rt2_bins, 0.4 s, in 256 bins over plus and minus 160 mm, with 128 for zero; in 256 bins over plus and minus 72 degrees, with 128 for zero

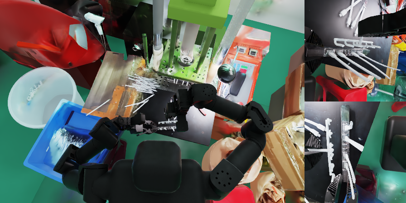R 342 -68 70, -1 21 -98, -9 97 21, 4. L 291 12 23, 5 -76 -64, -100 -6 0, 17. Camera 2 2 1146, 37 2 -93, 0 -100 -2

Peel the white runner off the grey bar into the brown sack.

0 133 114 166 128 128 124 255 128 127 130 128 128 128 165
